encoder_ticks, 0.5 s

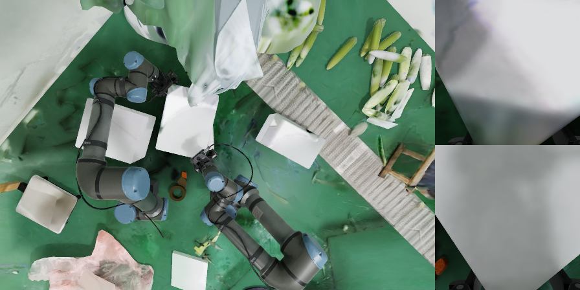R joints -38 -50 -156 -46 87 11, 275 -134 360, 25 23 -94, 65 -76 -1, 70. L joints -90 -123 -81 -80 71 139, 620 30 350, -27 -34 -90, -70 71 -6, 73. Camera 452 -213 1565, -10 0 -99, 1 -100 0
1619,1479,276,1525,3043,2174,70,1026,646,1124,1134,2853,3625,73

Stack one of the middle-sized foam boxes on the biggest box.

1619,1469,277,1536,3042,2173,70,1025,647,1121,1134,2852,3624,70
